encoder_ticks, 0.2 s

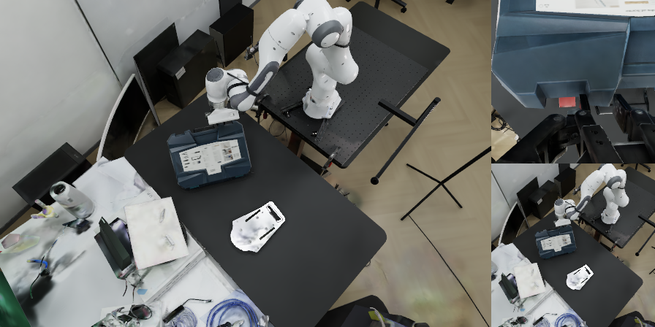R joints 0 13 -28 -130 7 141 90, 470 -258 242, -2 -3 -100, 83 -55 0, 26. Camera 1028 431 1520, -33 -31 -89, -68 73 0
2044,2200,1733,575,2122,3656,3074,26

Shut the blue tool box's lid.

1937,2276,1793,577,2302,3711,2861,0
